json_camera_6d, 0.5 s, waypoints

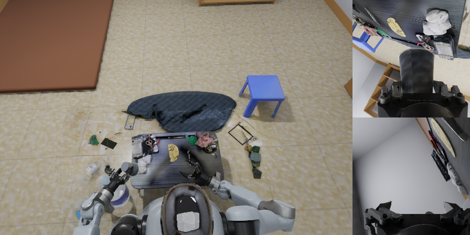R 37 297 1337, -88 -47 11, -35 79 51, 101. L -274 282 1231, 39 -53 75, -87 5 49, 61. Camera 1667, -1 -55 -84
{"right": {"position": [0.037, 0.297, 1.337], "rotation": [0.323, -0.408, 0.854, -0.353, 0.785, 0.509], "gripper": 0.101}, "left": {"position": [-0.274, 0.282, 1.231], "rotation": [0.292, 0.848, 0.442, -0.873, 0.048, 0.485], "gripper": 0.061}}

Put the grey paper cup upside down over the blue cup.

{"right": {"position": [0.039, 0.296, 1.338], "rotation": [0.325, -0.408, 0.853, -0.351, 0.785, 0.510], "gripper": 0.102}, "left": {"position": [-0.409, 0.323, 1.214], "rotation": [-0.067, 0.922, 0.382, -0.986, -0.119, 0.113], "gripper": 0.047}}
